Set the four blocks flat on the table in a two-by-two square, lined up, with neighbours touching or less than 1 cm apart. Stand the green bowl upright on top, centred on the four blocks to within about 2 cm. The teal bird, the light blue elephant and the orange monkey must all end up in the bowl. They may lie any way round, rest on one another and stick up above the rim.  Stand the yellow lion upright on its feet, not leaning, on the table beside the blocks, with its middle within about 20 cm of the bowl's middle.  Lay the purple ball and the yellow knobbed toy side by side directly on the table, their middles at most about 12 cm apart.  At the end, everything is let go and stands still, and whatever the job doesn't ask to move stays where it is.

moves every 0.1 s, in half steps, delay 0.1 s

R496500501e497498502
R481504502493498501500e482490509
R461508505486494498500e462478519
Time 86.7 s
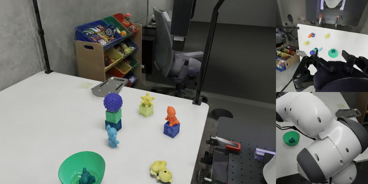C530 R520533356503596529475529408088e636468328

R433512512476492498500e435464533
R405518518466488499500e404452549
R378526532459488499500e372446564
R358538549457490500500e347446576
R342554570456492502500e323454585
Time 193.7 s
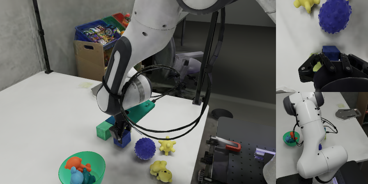C530 R485656421502600501441502419049e534503367

R482516504
R482516504
R484516502
R485514504
R490510503
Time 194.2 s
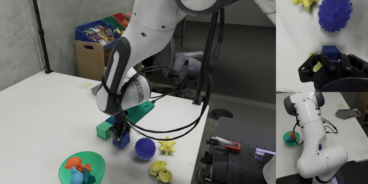C530 R484658422500600499442500419049e534504368

R492506503
R496502501
hold
hold
R497500500502500499521
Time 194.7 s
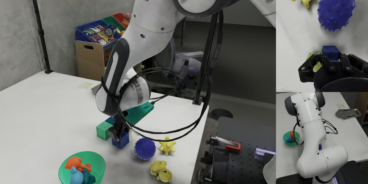C530 R483658422500600500442499419049e534505369

R499500498502500499521
R502498499502500499521
R503498498500500497514
R503498498
R503498498
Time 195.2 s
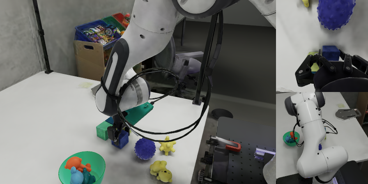C530 R483658422499600500442499419070e533505368

R504498499
R504498499
R506498501
R506498501
R506500501
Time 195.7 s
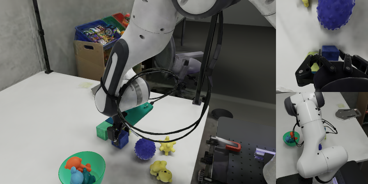C530 R482658422500600500442500418069e533505368

R504500499
R520500487
R534502479500498500500
R548502468
R556498461501496502500
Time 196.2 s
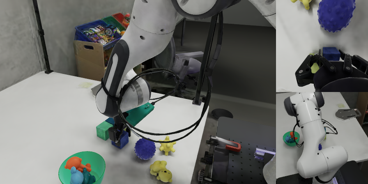C530 R486660421502600500442501419069e533505368

R541492468501494504500
R524484476499494506500
R511480484499496506461
R504480489501496507461
R503482490501496507463
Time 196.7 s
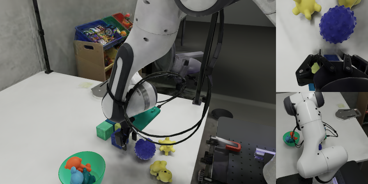C530 R491661418503600500443502418052e534503367

R503484490501496507473
R503486490499498506484
R501488494498500504494
R502494499
hold
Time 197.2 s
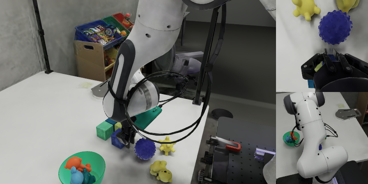C530 R491658416500600500444500417030e535501367

hold
R498504501
R497504500
R497504500
R497504500
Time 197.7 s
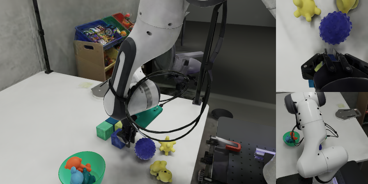C530 R491658416500600500444500417030e536501368

R486504511
R474504518
R464504525
R462506529
R468510527
R477512523
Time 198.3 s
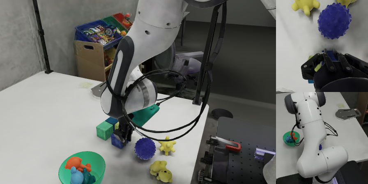C530 R486657419498600500444499417030e535501368

R480514520
R480514520498500494500
R480512520499502493500
R482512522499502493500
R482512522499502493500
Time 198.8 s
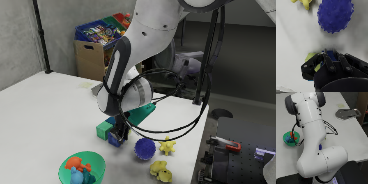C530 R483657421497600500444498417030e534503369

R488512517499500493500
R493512513499500493500
R496510511499500493500
R499510511499500493500
R499510511499500493500
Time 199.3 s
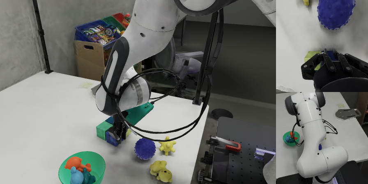C530 R482657422497600500444498417030e534504369

R499508511499500493500
R499508508501502494500
R498506507
R498504501
hold
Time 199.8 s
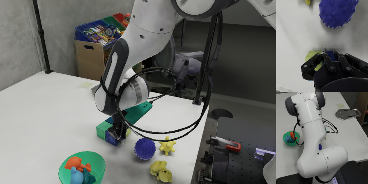C530 R482659423500600500443500417030e533506369

hold
hold
hold
hold
hold
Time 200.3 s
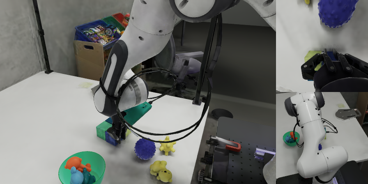C530 R482659423500600500444500417030e533505368

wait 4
R505482496
R511464494
R512434476498506501500
R514408456497514502500
R509412427495526506500
R502424405493536508500
R506450419493530508500
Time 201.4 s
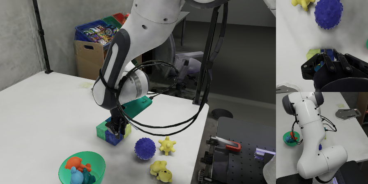C530 R480647416498600499434498425030e536498363

R505464418493534508500
R503468419495540509500
R503476442496532508500
R497472434497534510500
R493468427499540511500
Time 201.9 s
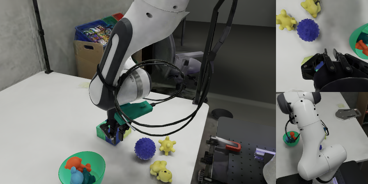C530 R479644404495600496421494438030e539492357

R496472442500532510500
R496470432499534511500
R493468427497540512500
R497472444499532511500
R495470435499534511500
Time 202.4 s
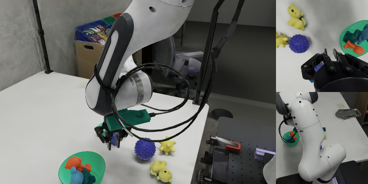C530 R477640392490599495410489457030e541488351

R495470435499536511500
R497474441500532510500
R498474446499528508500
R500476452499526508500
R501478459499524508500
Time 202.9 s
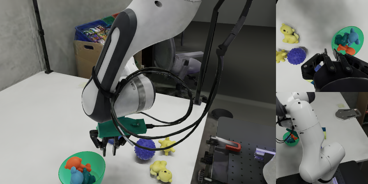C530 R474637381486599496404485475030e543485346

R501480466499522508500
R502482473501518507500
R504490482502514506500
R503498488502510506500
R503504490502508506500
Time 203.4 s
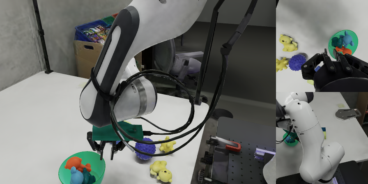C530 R473636376484599496403483484030e544484343

R501510492502508506500
R501514494504506505500
R502512499502504503500
R504510505
R502508506
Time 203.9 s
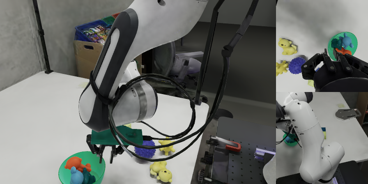C530 R473637374483598496403482486030e544484343

R501506507502504503500
R501504507504504505500
R499504506504504505500
R501504504
R502504503
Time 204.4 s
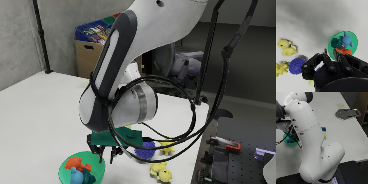C530 R473637374481598497403481488030e544485343

R502502503
hold
hold
hold
hold
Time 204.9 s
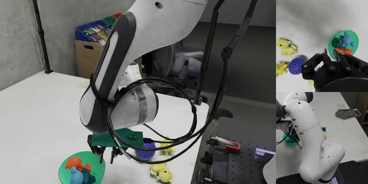C530 R473638375481598498403481487030e543485344

hold
R499512498
R496526498
R492548499
R486564501
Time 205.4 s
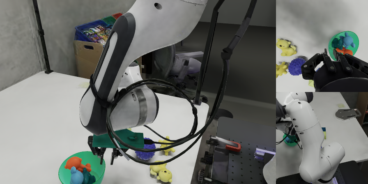C530 R474640374481598497403481487030e542487344

R478568504
R474566505
R474546505
R475528507
R476514506
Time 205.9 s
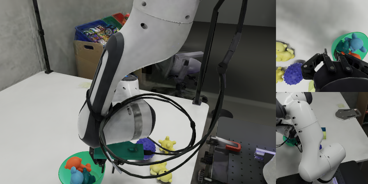C530 R474649374482598498403482487030e537492346

R480506503
R481504502498500501470
R484504502498500501470
R487506503500500500473
R493506501499500498483
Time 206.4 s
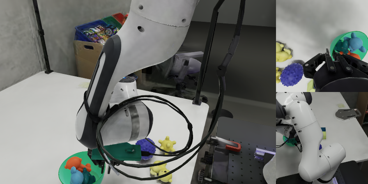C530 R471649374481598498403481487008e536494346

R497504500499500498493
R500504500
R503504500
R503504500
R504504499
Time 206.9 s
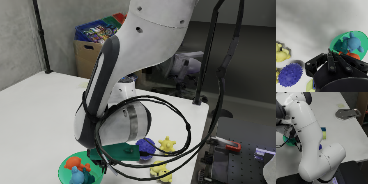C530 R471649375481598498403480487004e536494346

R504504499
R504504499
R504504499
R504488499
R504472499
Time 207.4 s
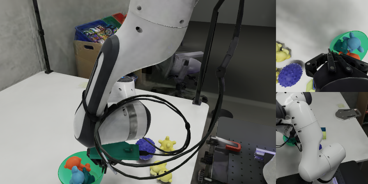C530 R471649375481598497403481487003e536494346

R503444498
R505416496
R504402492
R507398487
R512418486
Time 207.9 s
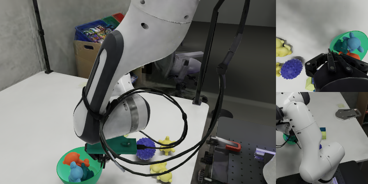C530 R469642376483599499402483486003e538491342

R515440486
R517458489
R515468491
R513470490
R510468490
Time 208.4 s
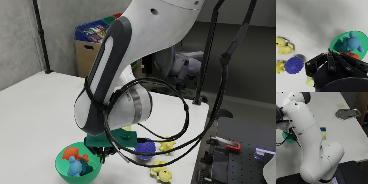C530 R470639376483599498402483487003e542487341

R505470491
R504474492
R502482496
R502492499
hold
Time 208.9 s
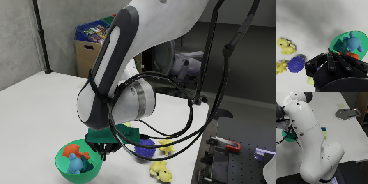C530 R471634374481598497403481487003e545484342

R498506501
R497508502
R495508504
R494508502
R494508502
R494508502
R494506502
R494504502
